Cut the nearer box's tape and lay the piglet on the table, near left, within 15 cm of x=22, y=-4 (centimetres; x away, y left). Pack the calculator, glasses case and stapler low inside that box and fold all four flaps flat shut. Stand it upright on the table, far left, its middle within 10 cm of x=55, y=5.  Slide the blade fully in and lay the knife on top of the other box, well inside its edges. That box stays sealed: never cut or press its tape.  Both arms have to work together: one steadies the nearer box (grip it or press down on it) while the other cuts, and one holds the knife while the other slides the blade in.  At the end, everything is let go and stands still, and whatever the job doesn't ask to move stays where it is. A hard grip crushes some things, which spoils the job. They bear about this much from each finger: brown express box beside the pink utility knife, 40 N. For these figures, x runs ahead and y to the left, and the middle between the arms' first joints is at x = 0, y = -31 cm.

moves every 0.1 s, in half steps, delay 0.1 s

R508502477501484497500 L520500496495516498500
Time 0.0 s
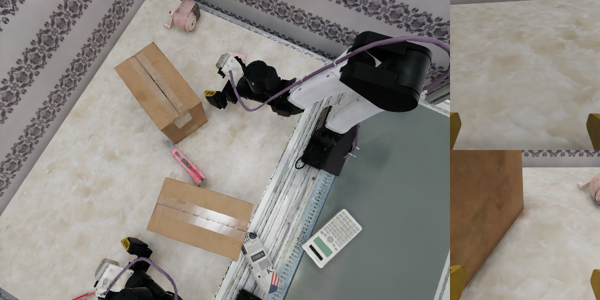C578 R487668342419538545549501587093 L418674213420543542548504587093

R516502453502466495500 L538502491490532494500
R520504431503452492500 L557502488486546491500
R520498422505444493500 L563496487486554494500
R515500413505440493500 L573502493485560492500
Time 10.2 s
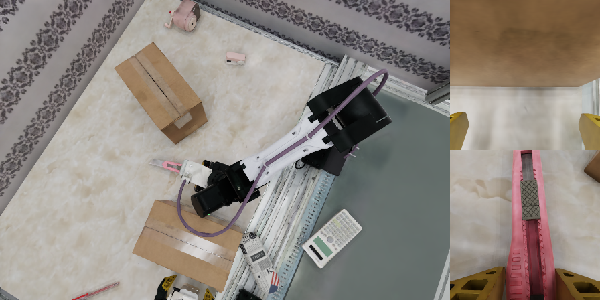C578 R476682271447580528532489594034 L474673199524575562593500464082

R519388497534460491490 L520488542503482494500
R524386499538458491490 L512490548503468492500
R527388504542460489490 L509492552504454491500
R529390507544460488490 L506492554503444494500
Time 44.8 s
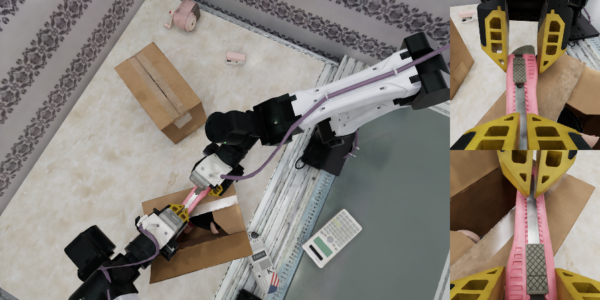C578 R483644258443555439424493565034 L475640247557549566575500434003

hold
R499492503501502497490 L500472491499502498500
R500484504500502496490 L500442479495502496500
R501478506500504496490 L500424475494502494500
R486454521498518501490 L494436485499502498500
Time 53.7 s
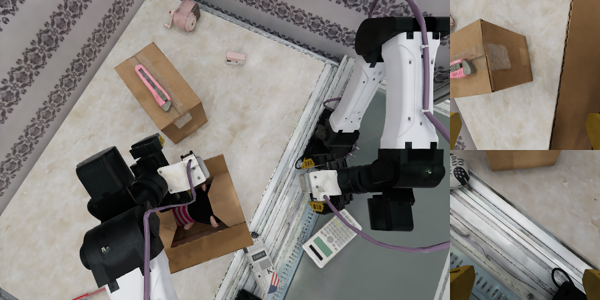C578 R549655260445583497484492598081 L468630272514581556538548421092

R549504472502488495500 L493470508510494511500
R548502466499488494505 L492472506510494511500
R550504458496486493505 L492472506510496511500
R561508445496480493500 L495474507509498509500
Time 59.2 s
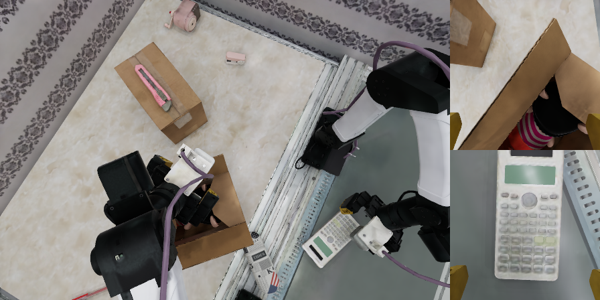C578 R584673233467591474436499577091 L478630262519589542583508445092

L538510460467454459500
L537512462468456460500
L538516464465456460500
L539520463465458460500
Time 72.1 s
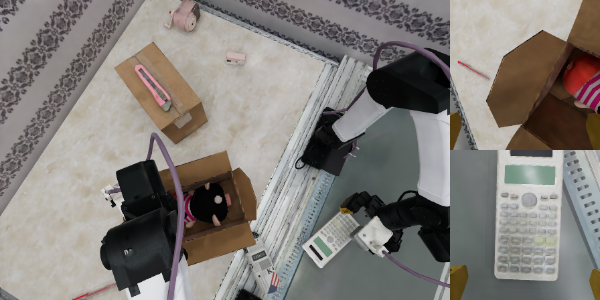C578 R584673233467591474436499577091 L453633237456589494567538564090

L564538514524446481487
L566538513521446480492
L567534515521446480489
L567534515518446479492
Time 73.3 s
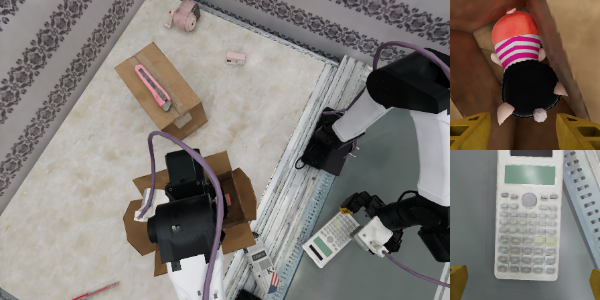C578 R584673233467591474436499577091 L479640247483598504510497599045

L543528522511458483500
L536526522512464485500
L534526521511468487500
L531524520511470487500
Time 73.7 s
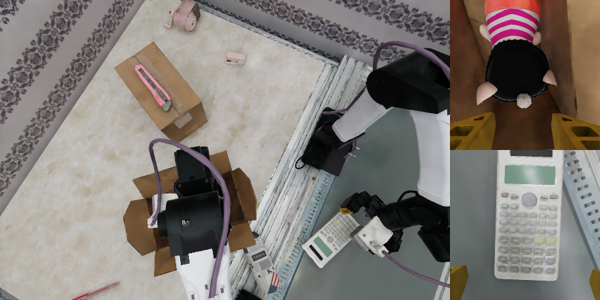C578 R584673233467591474436499577091 L484643249490599507490492599040

L531518520512472489500
L524512515510480493500
L523512508508484494500
L520514503506486494500
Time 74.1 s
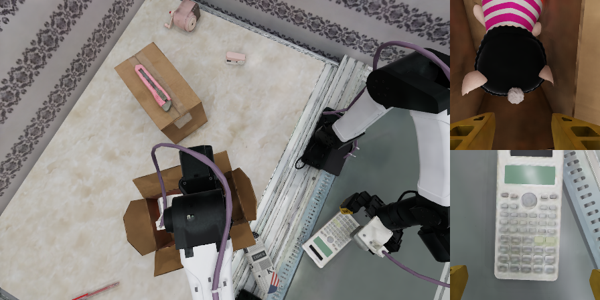C578 R584673233467591474436499577091 L487646251493599509479490597040

L521516498505486493500
L520510499506490494500
L518502500507492496500
L516494501508496498500
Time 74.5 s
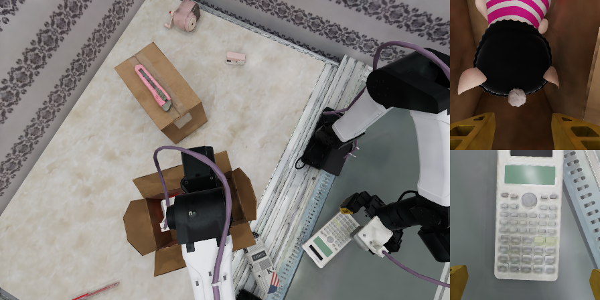C578 R584673233467591474436499577091 L488649251495600508474491596040

L513492500508496498500
L515492499506498499500
L514492497506498499500
L511492499506498499500
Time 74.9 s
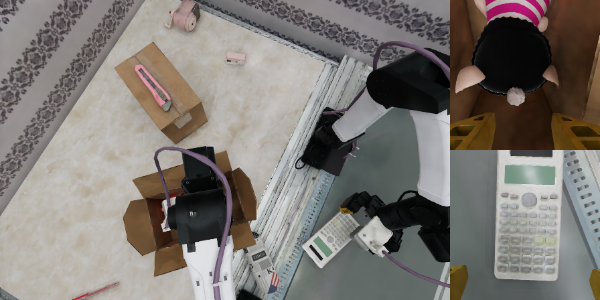C578 R584673233467591474436499577091 L488649251496600508473491596040

L506494499
hold
hold
hold
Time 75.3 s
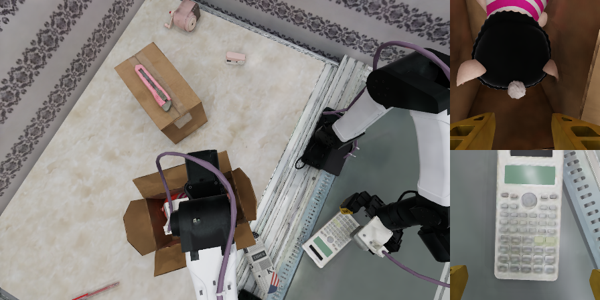C578 R584673233467591474436499577091 L490648251496599511471488595040

hold
hold
R504522486495500498500 L503520510504500503500
R507546474491502496500 L509540520508498503500
R504564478492502497500 L514552518508498503500
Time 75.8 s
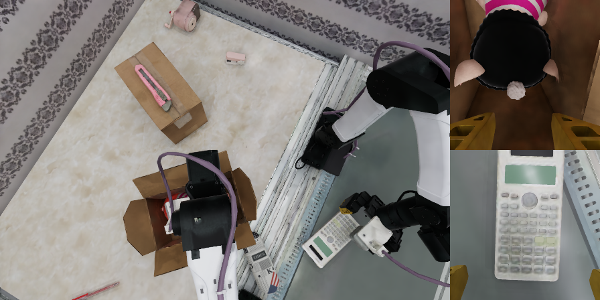C578 R584674233467591473436500577091 L490650251496599511472488595040

R504572482 L512550514506498503500
R504564486496500497500 L504532512506500503500
R504554486 L497516511506500503500
R503544489497500499500 L493514513506500503500
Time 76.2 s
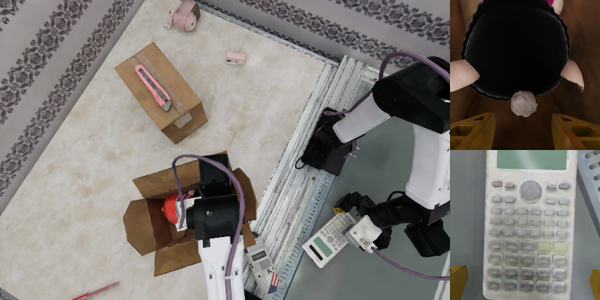C578 R584684233467591473436500577091 L493659251497599511472489595040

R501540493 L492520511506498503500
R500530496500502500500 L494528506
R499520498503502501500 L494532501502498504500
R499514498503502501460 L494520501
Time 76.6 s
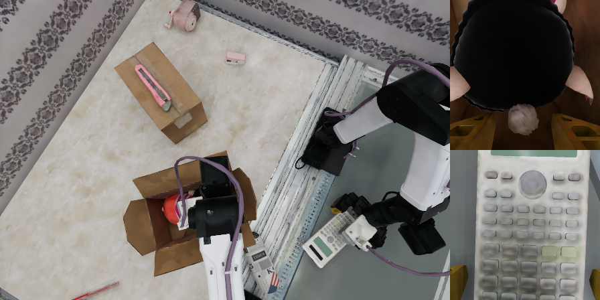C578 R584689233467590473436500577091 L493663251497599511472488595040

R499512498503500501460 L494508501502500504500
R501510497502500499460 L494502501
R499512498503500501460 L494500501
R497512504505502502460 L494500501499500503460
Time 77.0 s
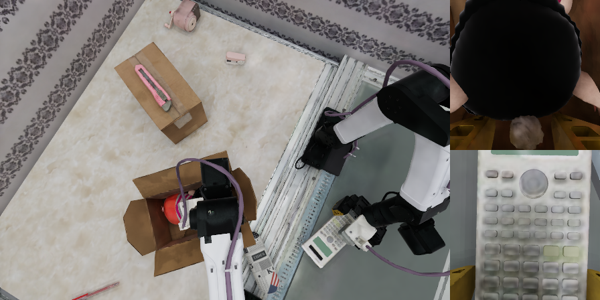C578 R584689233467590473436500577077 L493665251497599512471488595040

R495512507506502503490 L493500499499500503460
R492488515509502504490 L493500499499500503483
R489466522513502507490 L493500499499500503487
R484436525511504508490 L494500497497500504488
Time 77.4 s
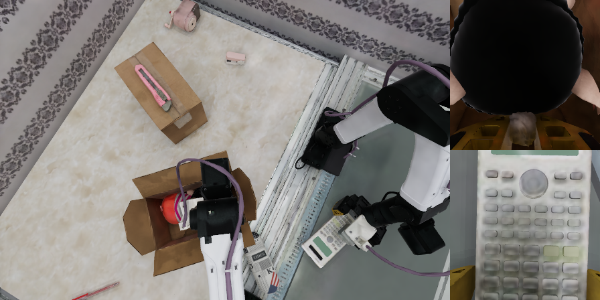C578 R584688234467591474436499577077 L494665251497599512471487595013

R484410522506506506490 L494500494496500502489
R488418511499506503490 L494500494496500502489
R475422522497512506490 L495490487
R462428538497516511490 L499480480492500502490
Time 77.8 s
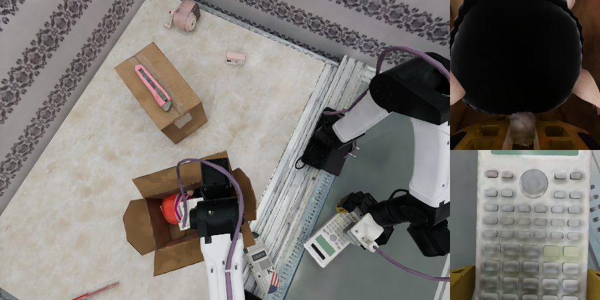C578 R583679236466591476437497578077 L494665251497599512471487595012

R456430541495518512490 L499474478492500502490
R452420541490520515490 L501460472490500503490
R448416543490522515490 L501448472492500502490
R446410547488522515490 L500438470492500502490
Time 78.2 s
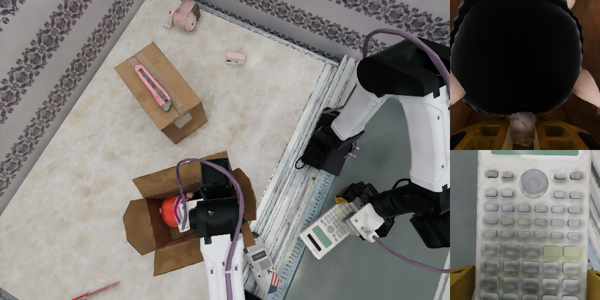C578 R578671242462590477442497582077 L494664250497600509471490595012

R453424536490518515490 L501448472494500501490
R445412545488520515490 L500426475494500501490
R435398557489524517490 L500404475491500500490
R422380566484526517490 L501378484501500502490
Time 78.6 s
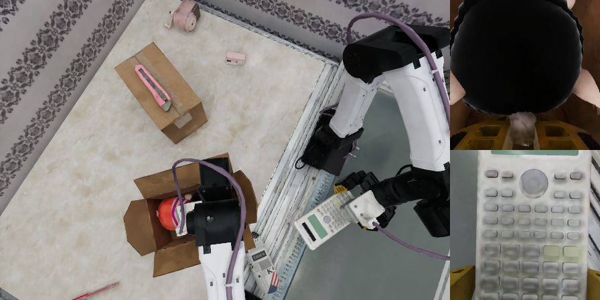C578 R573661248458587475449500586077 L494655249496599510471490595012

R416372572483526518490 L501378484505500502490
R411382572484522517490 L501390477511500503490
R412390569486518516490 L499386478518500504490
R402402568482522514490 L499380478530500505490
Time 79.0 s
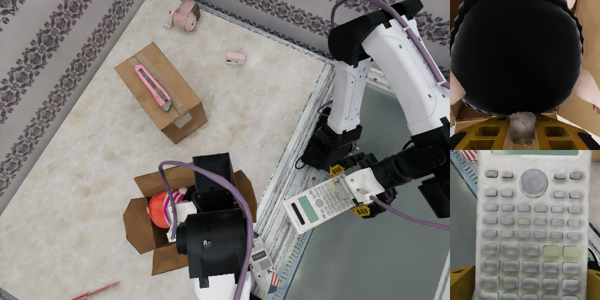C578 R563643256453583471461510591077 L494636251495598519471481594012

R395408567481526510490 L499370478542500507490
R400428564483526511490 L500388475540500506490
R419442552487518509490 L500404479534500505490
R435454532488506507490 L498420488528500506490
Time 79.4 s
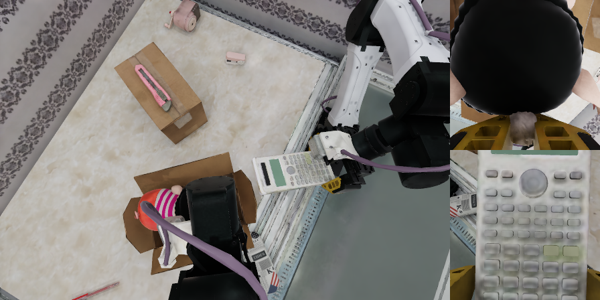C578 R545632270443578475484519597077 L494618248493592537472462588012

R453460505487496505490 L498444496520500503490
R449456498480490506490 L498462496513500502490
R443452494475488509490 L498474496508500503490
R427446503473492512490 L498478496508500503490
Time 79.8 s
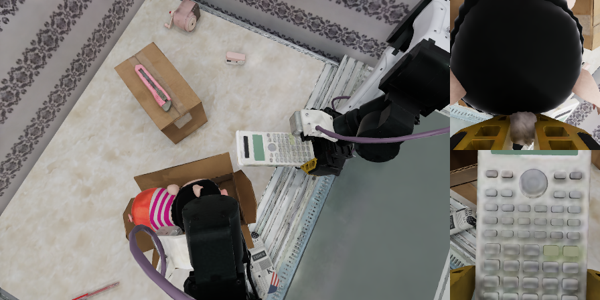C578 R536631280443580484499519598077 L494612247493589545473455585012

R445446482475482518490 L498478496508500503490
R437442475475474522490 L498478496508500503490
R424438477474474523490 L499480498508500503490
R404434499471486527490 L497482499505500502490
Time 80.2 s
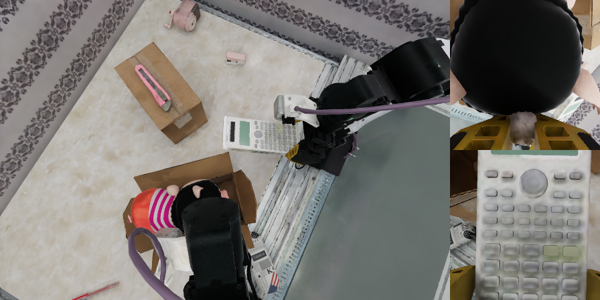C578 R529630285444581483506525597077 L494611246492589545473455585012

R423434487476482528490 L498484501
R423434487478480532490 L498486501
R419430497480484531490 L498494501
R404428519478494532490
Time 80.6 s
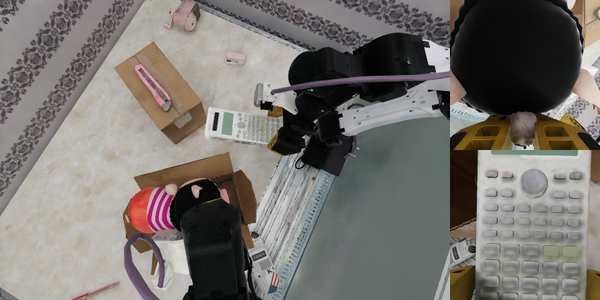C578 R520629289444580478510533594077 L494609247492588548473452583012

R414434514483492532490
R416434513483492532490
R414432516483492532490
R401424527482496534490
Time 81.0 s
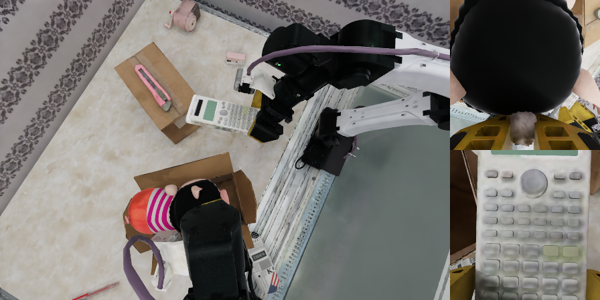C578 R511629295443579475516540590077 L494609246492588548473452584012

R414430521486494534490 L499504503
R416436522487496532490 L499504503
R416436529486498530490 L499504503
R404436542485502528490 L499504503
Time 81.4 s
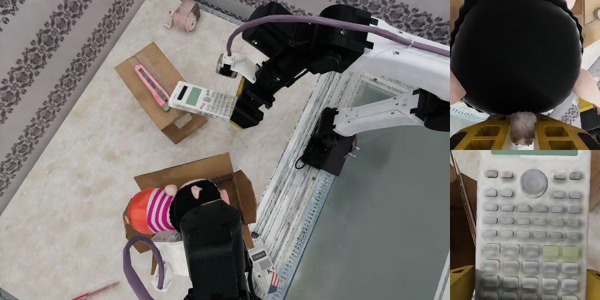C578 R501628302441576473520546586077 L494608246492588548473452583012

R419440531487500527490 L499504503
R425442526489500526490 L499504503
R432440520489498526490 L499504503
R430440526489500526490 L499504503
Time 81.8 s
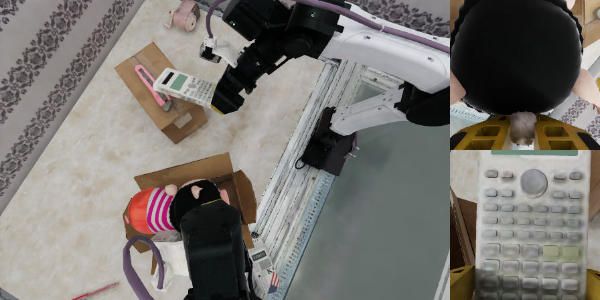C578 R492627309439575473524550583077 L494608246492588548473452584012

R435444523489500526490 L499504503
R441446517491500525490 L499504503
R450446508492496524490 L499504503
R454446506493496526490
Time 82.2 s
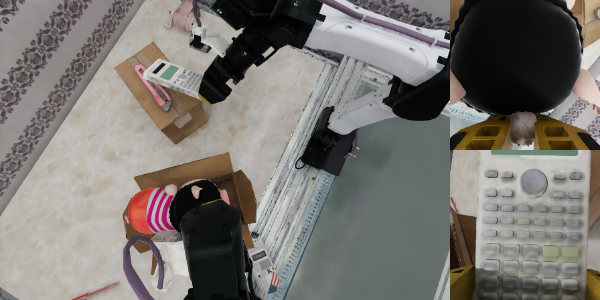C578 R487627313438574473528553580077 L494608246492588548473452584012

R456448507495496525490 L499504503
R457448509494496523490
R455448510496496522490
R455450510496496522490
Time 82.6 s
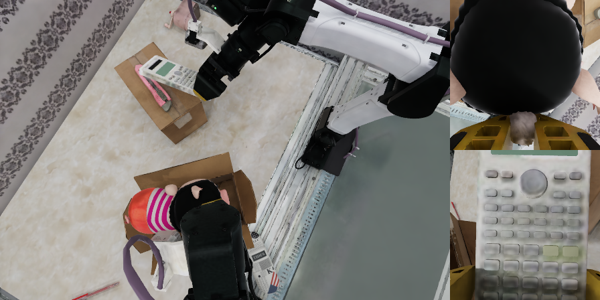C578 R485626315438573473529553579077 L494608246492588548473452584011

R461452507496496522490
R465452503496494522490
R467452502496494522490
R470450498497494524490
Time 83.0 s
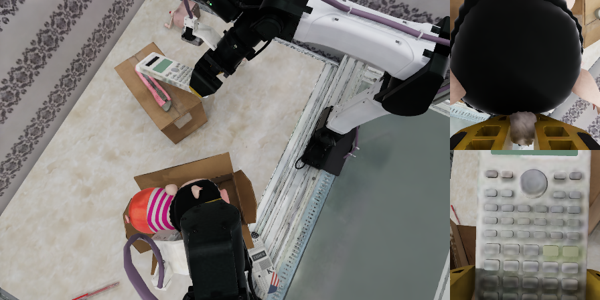C578 R483626317438574474530554579077 L494609246492588547473452584011

R470452498496494522490
R471452497496494522490
R471452497497494524490
R473456496498494522490
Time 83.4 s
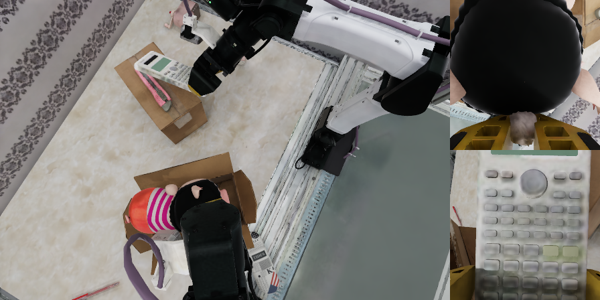C578 R482625317436572473529555579077 L494609246492588547473452584011

R480470497497494515490
R489480497498496510490
R495494498
hold
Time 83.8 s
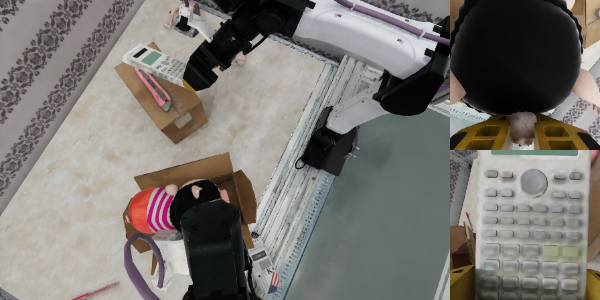C578 R479620316431566471522558579077 L494609246492588547473453584011

R502504499
R502506499
R502506499
R502506499
R502506499
R502506499
R502506499
R502506499
R502506499
R502506499
R503506501
R503506501
R503506501
R503506501
R503504501
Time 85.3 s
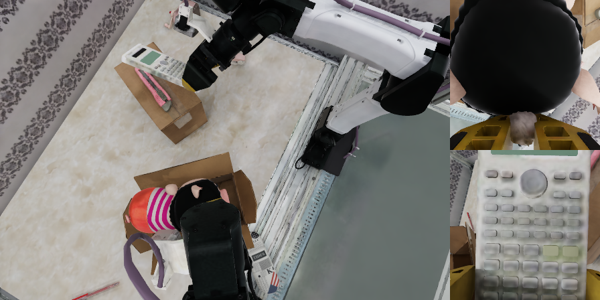C578 R479620316431566471522558579077 L494609247492588547473452584011

hold
hold
L478496480499502507490
L457490457499506514490
L451486449499508519490
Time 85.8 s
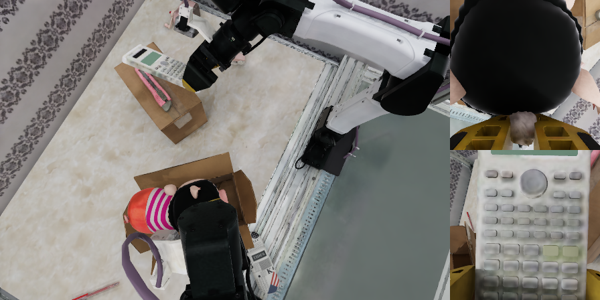C578 R479620316431566470522558578077 L492610246491588546474453584011

L450474436501508520490
L451468424504508520490
L445470418502506521490
L444476416501506520490
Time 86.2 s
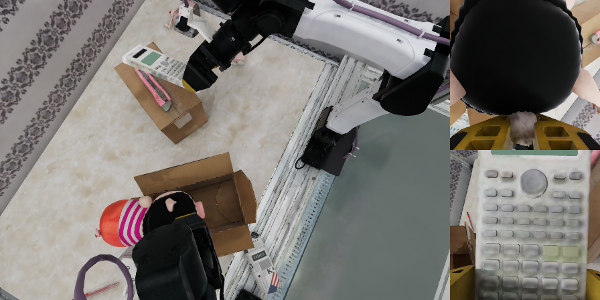C578 R479620316431566470522558579077 L481608239483587546478451584011

L446480420499508516490
L450486422499510514490
L458490425498512513490
L465494426497514511490
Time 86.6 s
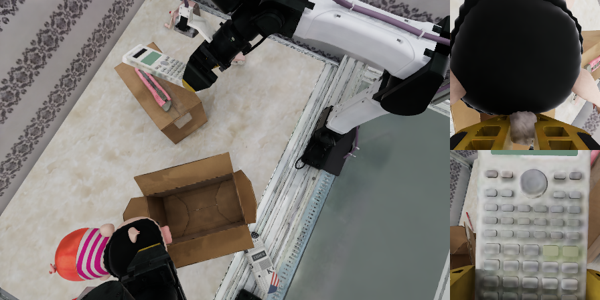C578 R479620316431566471522558579077 L467607228474586544479450584011

L469494428497514508490
L489492449498514505490
L494500451497514504490
L493508445496512502490
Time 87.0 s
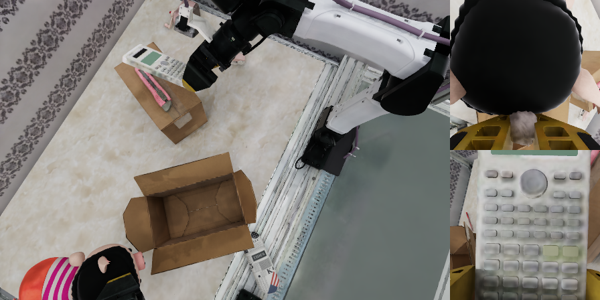C578 R479620317431566471522558579077 L457607218468586541480452585011

L481514431496506500490
L493504447496508502490
L503514455497510499490
L509528452495508496490
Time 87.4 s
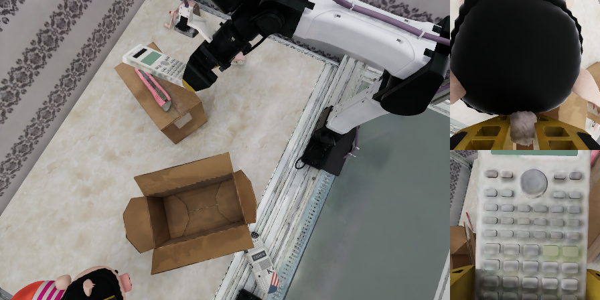C578 R479620317431566471522558579077 L450611208467588536479457588011

L504542439492502493490
L507524458496504497490
L516530471498506496490
L523540474497506495490
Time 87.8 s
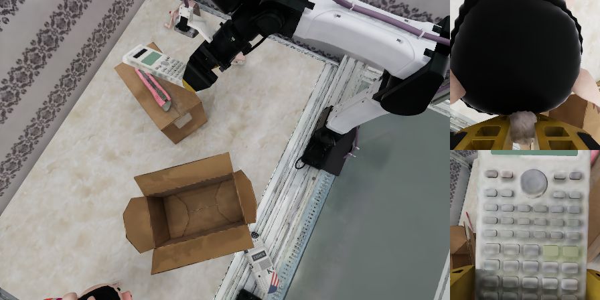C578 R479620316431566471522558579077 L448619198471592528475465590011

L524556469496502493490
L517534480
L519536488499502498490
L520540491498502496490
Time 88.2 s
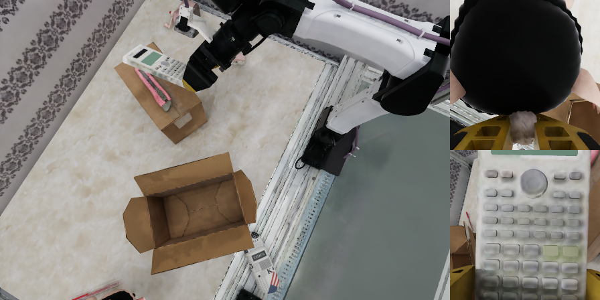C578 R479620316431566471522558579077 L451630193479595523472472592011

L530558489495502491490
L525540491
L523540492496502497490
L524546494495502496490
